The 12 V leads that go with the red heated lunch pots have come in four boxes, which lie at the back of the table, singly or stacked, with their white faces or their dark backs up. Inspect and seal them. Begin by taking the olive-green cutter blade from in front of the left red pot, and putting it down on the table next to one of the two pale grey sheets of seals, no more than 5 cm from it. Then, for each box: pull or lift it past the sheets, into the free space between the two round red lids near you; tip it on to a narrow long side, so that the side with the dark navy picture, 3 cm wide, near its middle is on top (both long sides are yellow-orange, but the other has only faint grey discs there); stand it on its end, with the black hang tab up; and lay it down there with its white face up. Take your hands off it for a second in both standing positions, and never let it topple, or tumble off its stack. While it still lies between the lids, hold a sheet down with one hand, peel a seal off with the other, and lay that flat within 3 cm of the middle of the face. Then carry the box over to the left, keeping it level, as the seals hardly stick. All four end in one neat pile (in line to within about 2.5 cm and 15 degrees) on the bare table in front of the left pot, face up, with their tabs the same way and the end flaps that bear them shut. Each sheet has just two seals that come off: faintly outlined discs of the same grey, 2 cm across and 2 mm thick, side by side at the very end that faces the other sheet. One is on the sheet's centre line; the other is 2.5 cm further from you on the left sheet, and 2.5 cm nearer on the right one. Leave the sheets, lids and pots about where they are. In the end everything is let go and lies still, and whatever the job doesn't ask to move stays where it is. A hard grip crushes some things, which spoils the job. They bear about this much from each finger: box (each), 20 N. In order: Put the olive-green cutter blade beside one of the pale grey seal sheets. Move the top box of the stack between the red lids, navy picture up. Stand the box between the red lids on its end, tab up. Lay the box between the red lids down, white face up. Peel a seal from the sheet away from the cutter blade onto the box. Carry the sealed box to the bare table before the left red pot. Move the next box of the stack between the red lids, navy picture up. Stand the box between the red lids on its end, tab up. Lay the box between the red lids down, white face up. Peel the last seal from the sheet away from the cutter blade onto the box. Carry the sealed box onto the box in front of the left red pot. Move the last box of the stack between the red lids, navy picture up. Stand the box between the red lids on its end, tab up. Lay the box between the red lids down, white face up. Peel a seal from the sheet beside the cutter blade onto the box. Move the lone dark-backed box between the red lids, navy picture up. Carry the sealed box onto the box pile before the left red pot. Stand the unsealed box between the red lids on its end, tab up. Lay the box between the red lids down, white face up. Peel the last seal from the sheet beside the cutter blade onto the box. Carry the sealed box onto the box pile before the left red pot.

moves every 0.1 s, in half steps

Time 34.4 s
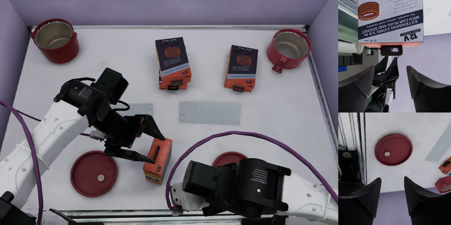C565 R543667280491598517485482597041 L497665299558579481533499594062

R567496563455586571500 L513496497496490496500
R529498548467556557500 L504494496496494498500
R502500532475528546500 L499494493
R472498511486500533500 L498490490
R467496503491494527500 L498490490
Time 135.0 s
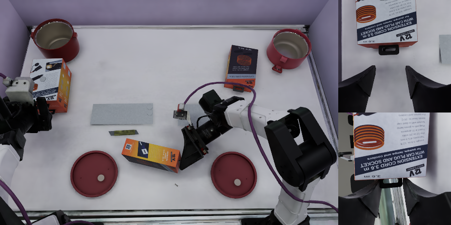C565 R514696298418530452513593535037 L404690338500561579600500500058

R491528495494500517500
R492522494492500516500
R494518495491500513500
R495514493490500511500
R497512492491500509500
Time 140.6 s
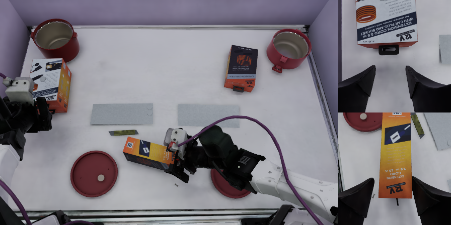C565 R504691301415549518522502598067 L404690338500561579600500500058

R492528512503506504500
R495526511
R498520508500504500494
R501516507500504500494
R502516505499504497488
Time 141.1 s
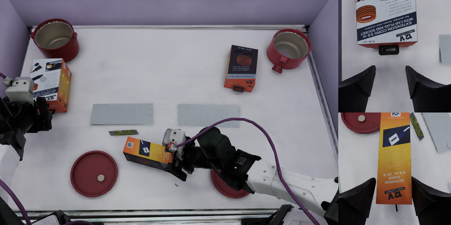C565 R503693302414548519522502597060 L404690338500561579600500500058

R503518504499504497488
R504518504499504497488
R504516502499504497490
R504516500499504497493
R505514498497502496494
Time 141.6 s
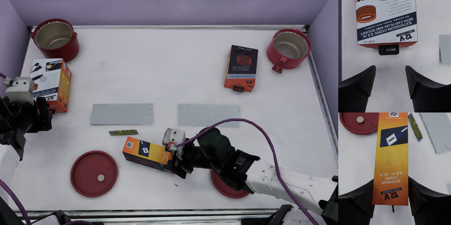C565 R502693303414547520523501597050 L404690338500561579600500500058

R505512498497502496494
R506510496497500496504
R508492497498500495500
R508472497500498491500
R510452498506488479500
R510434498514476464500
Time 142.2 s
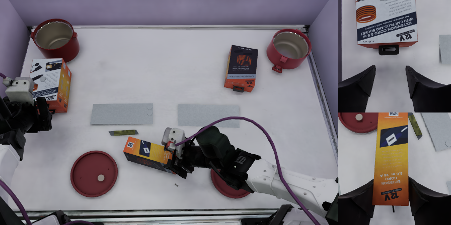C565 R503692303416552519523501597050 L404690338500561579600500500058

R507412499528460449500
R508398497539446437500
R513406491544436426500
R523430485545434415500
R536460478542434407500
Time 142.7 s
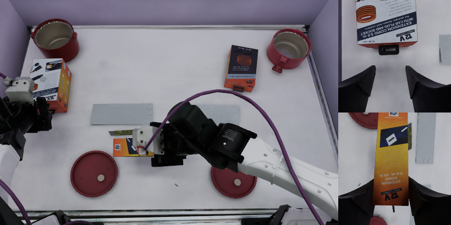C565 R497673304433573512489475596050 L404690338500561579600500500058

R544472475542434403500
R545472478544434404500
R543468481545434406500
R545476482547434407500
R544480484547434407500
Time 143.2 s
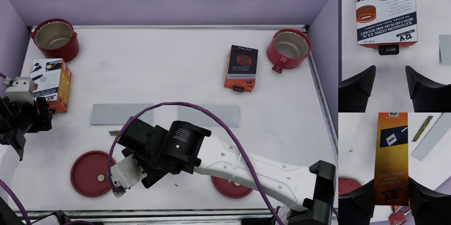C565 R495671298474595515439472574050 L404690338500561579600500500058

R544490484549434408500
R540492487548436410500
R538496492545442420500
R534496499541448429500
R531494509532464451500
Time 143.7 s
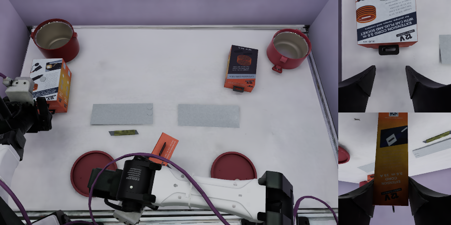C565 R496677292509593535409493541050 L404690338500561579600500500058

R529494514523476464500
R529502517514486476500
R526512515509490482500
R521514511507492486500
R513508509505494491500
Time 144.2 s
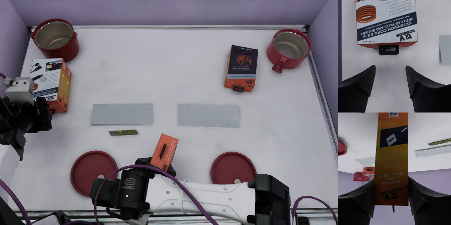C565 R499681293516590542406500535050 L404690338500561579600500500058

R509494509505494494500
R512492506503496495500
R512492506501496494516
R513490505501496494516
R514488503499496493526 L509496496497496496500
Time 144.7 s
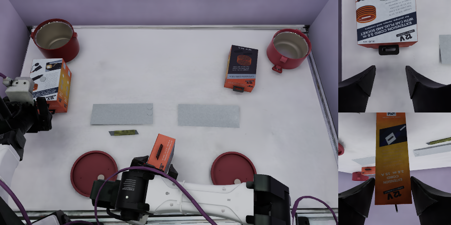C565 R498682293515589544406499534067 L404690338500561579600500501058

R516488504500496491514 L520492492492494494500
R516488504499498493509 L557480475474482480500
R514488503501498494500 L590466460459470470500
R508486488505498494500 L625446444445456459500
R501486476507496495500 L638448422430444451500
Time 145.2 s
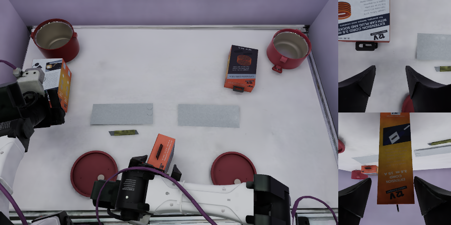C565 R499682293517588544405502532078 L419683337503572569599487509058

R488482449515490496500 L644462400416436444500
R474478427521488497500 L643476386406432441500
R471480420523490498500 L644486380397430441500
R473482428523494498500 L646486374395430442500
R503482445513516509494 L652474377396430443500
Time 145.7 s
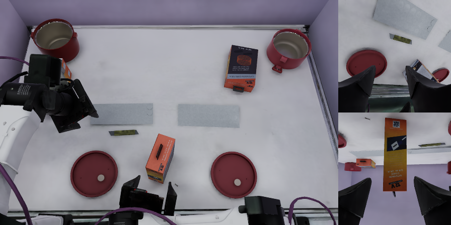C565 R495679279515583553402504521077 L448674325515593534582469548058

R531476455503534520494 L657460380398432444500
R573466454487562538488 L661452386399432442500
R603458447475582554490 L662446392400434441500
R632452448463598569488 L657444398403436444500
R640452454455606576491 L652440409406440446500
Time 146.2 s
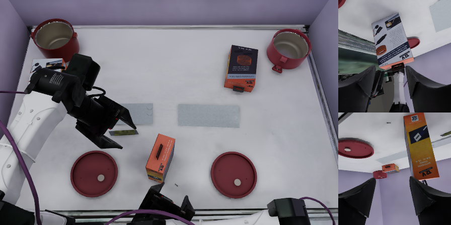C565 R511673272513589543416487553060 L478667309542591498550478584058

R633466476452612577488 L632454425423452457500
R622482494450616578490 L612474438436460468500
R610494517449614575488 L581498451452472480500
R599498530448610577492 L559508463466480487500
R583498549450600576493 L532504476479488492500
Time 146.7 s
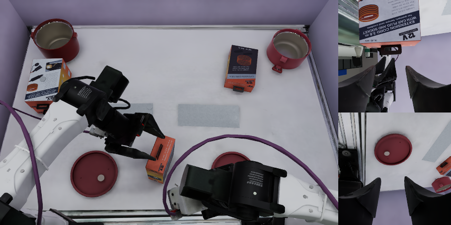C565 R542667279492598517481482596042 L497664300557581484533496594058

R570498562456590574500 L516500481485492495500
R532500552465562561500 L505498482487494495500
R503502542473536549500 L500500478487496498500
R470502519485506535500 L499500475487498498500
R462502508489496526500 L497502474487500498500
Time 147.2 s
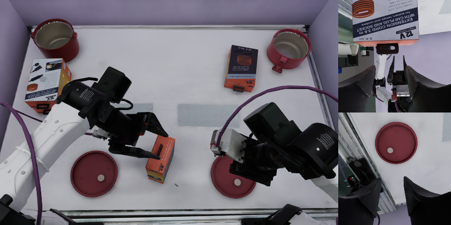C565 R555667289472596510527498596040 L499664300559579485529497596058

R462500503495492520500 L497502476489500499500
R464500504496492516500 L497500483491502500500
R468500506497496514500 L497500487494502499500
R470500507498496513500 L499500493
R474500507499498511500 L498502495
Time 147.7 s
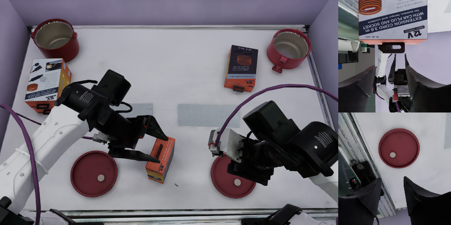C565 R553667289468594507524501597040 L499664298560578482529500596058

R482498504500498509500
R490498502
hold
hold
hold
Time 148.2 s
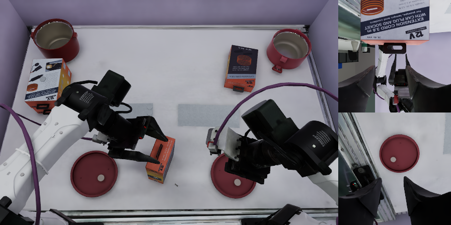C565 R550667290464593506523502597040 L499664298560578481530501596058

hold
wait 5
L504510504
L511520505502502501500
L515530505502504501496
L519532507
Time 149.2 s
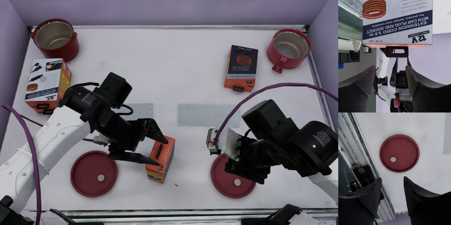C565 R550667290464593506523502597040 L499666297559578480531501595056

L520532510
L516532513503502499500
L515528514
L513528513
L514526512
